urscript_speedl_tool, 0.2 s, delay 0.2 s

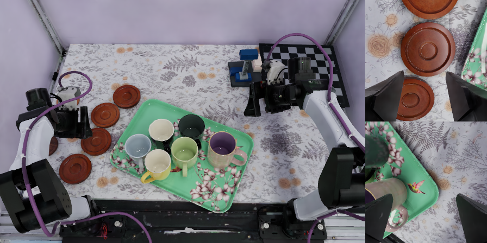R 223 792 510, -50 75 44, 86 33 40, 89. L -358 845 463, 20 83 52, 98 -14 -15, 56. Camera 948, -2 86 51, 100 2 0

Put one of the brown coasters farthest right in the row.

speedl(in_tool([0.000, 0.000, 0.000, 0.00, 0.00, 0.00]), a=5) # right
rq_move(0) # right
speedl(in_tool([-0.108, -0.048, -0.044, -0.04, 0.29, 0.21]), a=5) # left
rq_move(95) # left
